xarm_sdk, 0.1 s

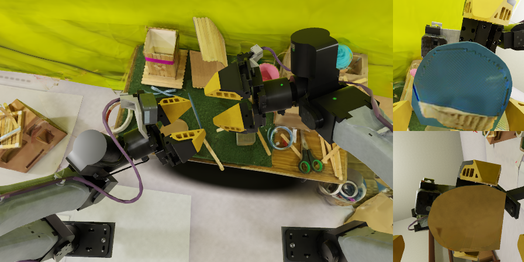R 255 -33 233, -14 98 -16, -19 -19 -96, 93. L 239 11 208, 42 -90 12, -84 -33 43, 78. Camera 61 -14 710, 29 3 -96, 2 -100 -2
right.set_servo_cartesian([255.4, -32.9, 233.2, -99.6, 12.0, 6.3])
right.set_gripper_position(850)
left.set_servo_cartesian([239.2, 10.8, 208.3, 74.9, -63.3, 38.5])
left.set_gripper_position(711)

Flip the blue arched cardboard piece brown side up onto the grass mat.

right.set_servo_cartesian([252.8, -32.1, 233.1, -99.1, 12.0, 7.4])
left.set_servo_cartesian([238.2, 10.9, 213.4, 71.6, -64.2, 41.4])
left.set_gripper_position(548)
